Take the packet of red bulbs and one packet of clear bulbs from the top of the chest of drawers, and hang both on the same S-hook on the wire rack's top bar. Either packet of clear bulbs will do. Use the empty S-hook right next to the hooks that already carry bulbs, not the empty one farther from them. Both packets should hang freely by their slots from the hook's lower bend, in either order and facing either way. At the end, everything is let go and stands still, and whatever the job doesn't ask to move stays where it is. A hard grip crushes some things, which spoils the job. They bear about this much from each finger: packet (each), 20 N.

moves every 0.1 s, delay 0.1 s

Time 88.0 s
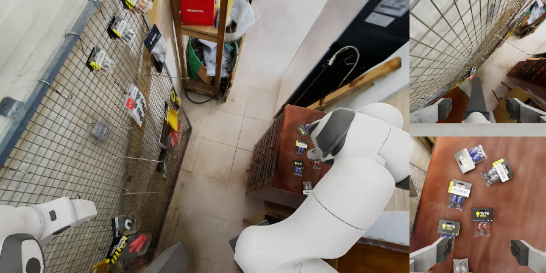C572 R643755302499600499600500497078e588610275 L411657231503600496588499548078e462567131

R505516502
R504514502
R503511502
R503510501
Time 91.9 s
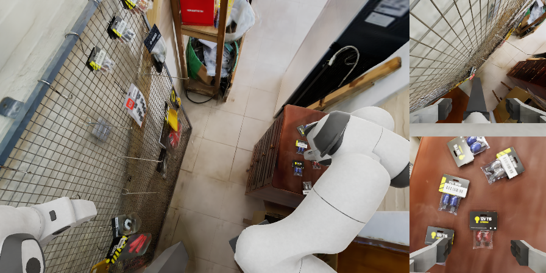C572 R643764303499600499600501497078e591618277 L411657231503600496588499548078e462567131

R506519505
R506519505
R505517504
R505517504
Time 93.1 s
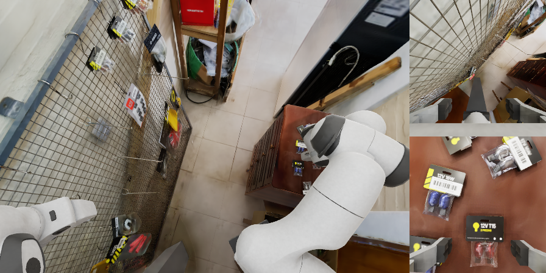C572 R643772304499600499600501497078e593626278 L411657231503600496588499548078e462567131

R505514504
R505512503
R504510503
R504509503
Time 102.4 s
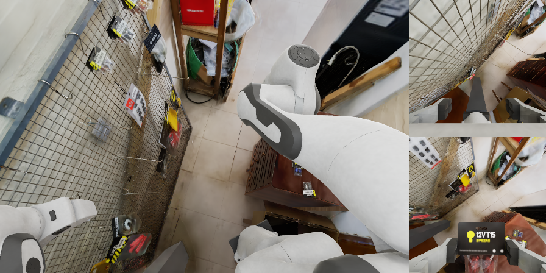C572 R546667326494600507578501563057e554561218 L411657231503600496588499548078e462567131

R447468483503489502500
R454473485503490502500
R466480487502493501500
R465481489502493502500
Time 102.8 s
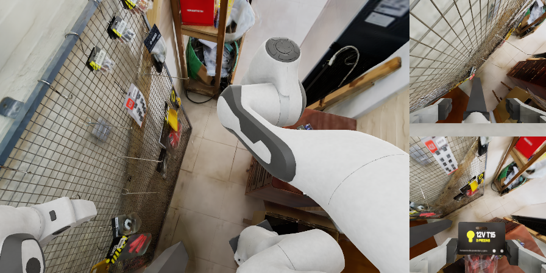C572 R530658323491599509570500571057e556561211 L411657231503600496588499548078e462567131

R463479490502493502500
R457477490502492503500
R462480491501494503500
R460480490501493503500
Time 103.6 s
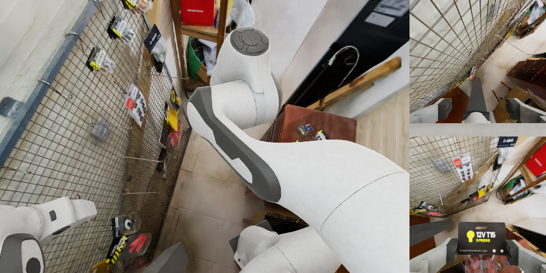C572 R509647320487599511559499581057e556561208 L411657231503600496588499548078e462567131

R459483490501493503500
R455482489501492504500
R461485491501493503500
R460486491500493503500
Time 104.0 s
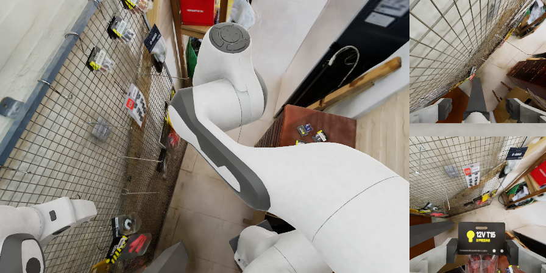C572 R497642318484598511553499585057e555561208 L411657231503600496588499548078e462567131

R458486492500493503500
R453486492500492503500
R460490494500493503500
R458491495500492503500
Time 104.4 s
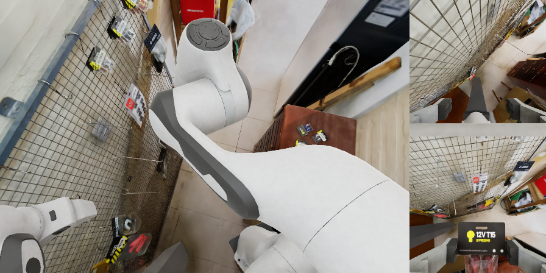C572 R488638316481597512548499588057e554561208 L411657231503600496588499548078e462567131

R456492495500492503500
R452491495500491503500
R459492495500491502500
R457493495500491502500
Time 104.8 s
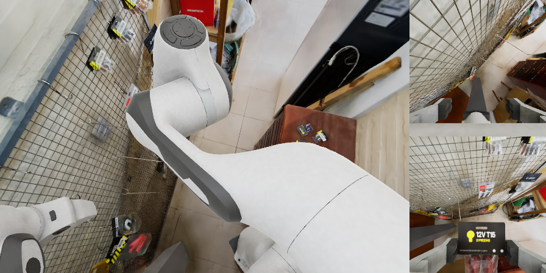C572 R476635314478597511542499591057e552561210 L411657231503600496588499548078e462567131

R455493496500491503500
R451493495500490503500
R458495496500491503500
R457496496500491503500
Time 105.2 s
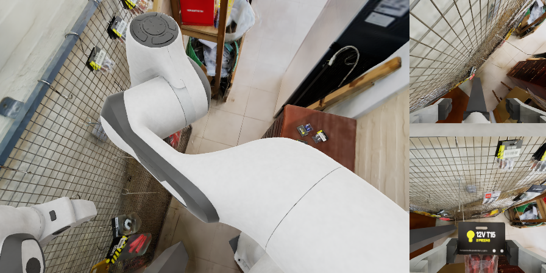C572 R462632312475596510535499594057e548561214 L411657231503600496588499548078e462567131

R455497497500492503500
R450496497500492504500
R457497498500494503500
R458498498500495503500
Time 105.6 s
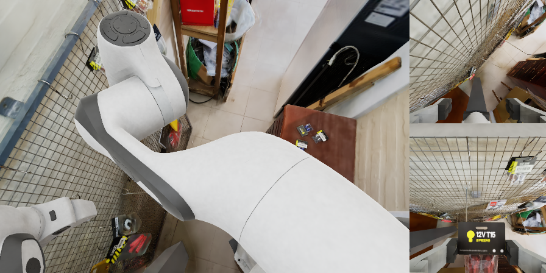C572 R450630310472596509530500595057e544561217 L411657231503600496588499548078e462567131

R461499499501497503500
R463499499501498504500
R466499499501499504500
R470499500501500504500
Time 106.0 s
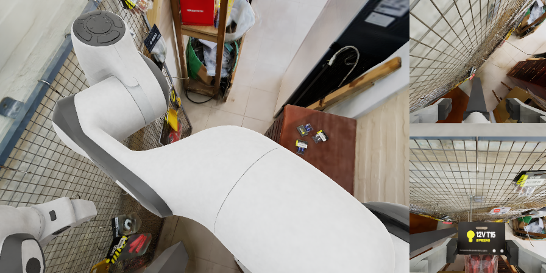C572 R442630309471595508527500596057e540562220 L411657231503600496588499548078e462567131

R475500500500500503500
R478500500500500503500
R480500500501500503500
R481500500501501503500
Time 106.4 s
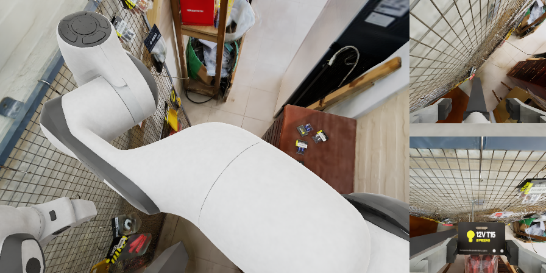C572 R436630309470595508526500597057e536563223 L411657231503600496588499548078e462567131

R481499499501501503500
R482499499501500503500
R484500500501500503500
R487500500
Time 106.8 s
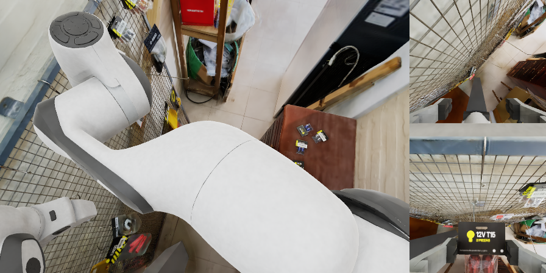C572 R433629308469595508526500596057e535563224 L411657231503600496588499548078e462567131

R490500501
R491500500
R491500500
R492500500
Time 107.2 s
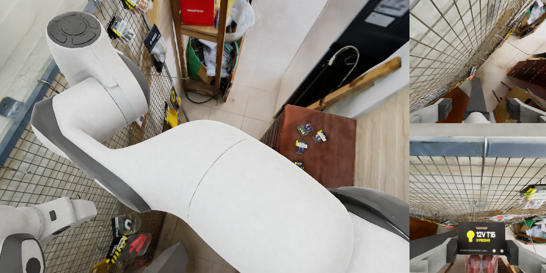C572 R432629309469595508526500596057e534563224 L411657231503600496588499548078e462567131

R493500500
R495500500
R497500500
hold
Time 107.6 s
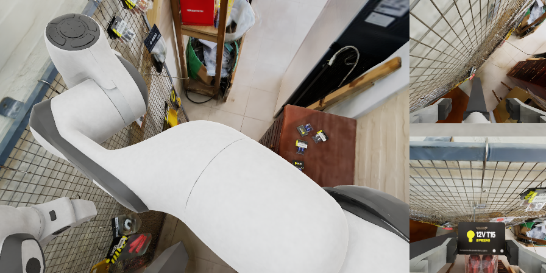C572 R430629309467594509526500596057e534563224 L411657231503600496588499548078e462567131

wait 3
R497500502
R493500504
R487501507
R483502509
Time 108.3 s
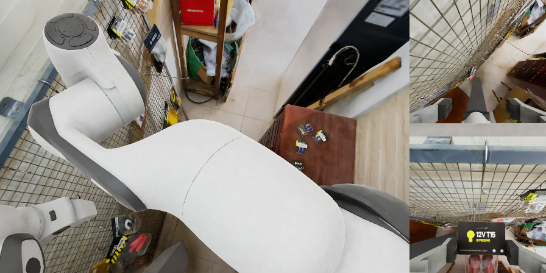C572 R429629309467594509527500596057e533564225 L411657231503600496588499548078e462567131

R485502508
R486502508
R488501508
R489500508
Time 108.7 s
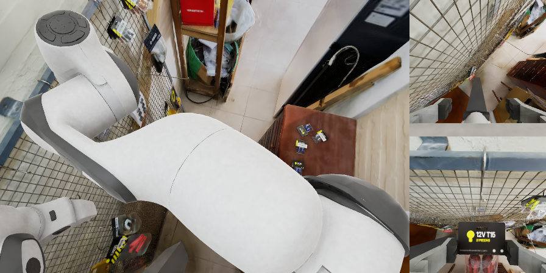C572 R424630311466594509527500596057e530565228 L411657231503600496588499548078e462567131

R490500507
R491500506
R492500506
R492500506
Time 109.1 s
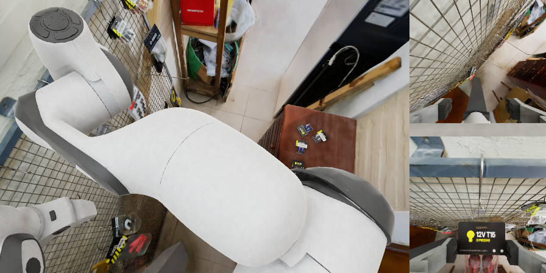C572 R421630313465593509527501596057e528566230 L411657231503600496588499548078e462567131

R495500505
R498500503
hold
R502500501
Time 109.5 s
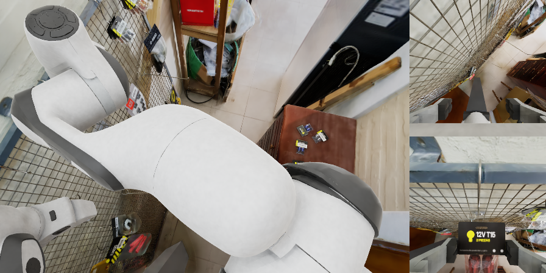C572 R419630314465593509527501596057e526567231 L411657231503600496588499548078e462567131

R503499500500499497500
R503499500500499497500
R503500500
R503500501
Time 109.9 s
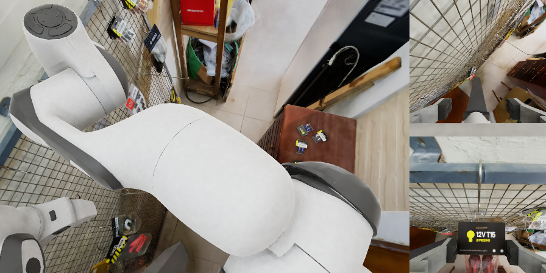C572 R419630314465593508526501596057e526567232 L411657231503600496588499548078e462567131

R502501501
hold
hold
hold
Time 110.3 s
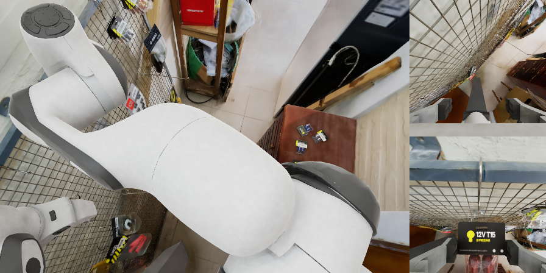C572 R419630314467594509526500597057e526567232 L411657231503600496588499548078e462567131

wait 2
R498500501
R495500502
R493501503
R491500503
R489500503
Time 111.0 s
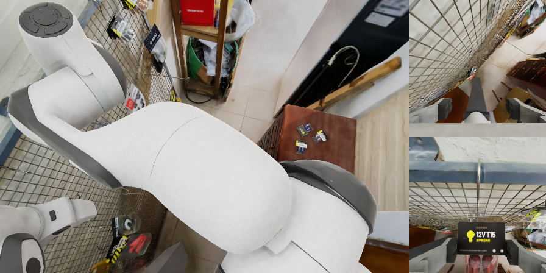C572 R418630315467594509526500597057e525568232 L411657231503600496588499548078e462567131

R490499502
R490499502
R489499502
R491499501
